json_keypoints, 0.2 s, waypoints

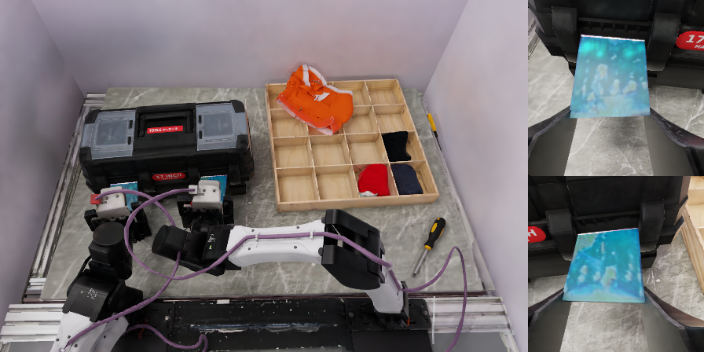R 237 115 150, 97 -2 -22, -2 -100 0, 65. L 216 317 139, 94 20 -27, 21 -98 -1, 64. Camera -180 16 949, 52 -3 -85, -2 -100 2
{"right": {"points": [120.4, 118.1, 176.6, 238.4, 158.1, 150.0, 236.4, 72.7, 150.1]}, "left": {"points": [102.7, 292.6, 171.7, 224.2, 275.5, 138.4, 206.8, 358.1, 139.2]}}

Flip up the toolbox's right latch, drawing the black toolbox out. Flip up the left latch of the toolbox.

{"right": {"points": [117.8, 117.7, 174.3, 234.6, 155.4, 145.0, 234.2, 77.5, 146.5]}, "left": {"points": [102.6, 291.3, 170.9, 223.2, 276.2, 137.4, 207.6, 352.0, 136.4]}}
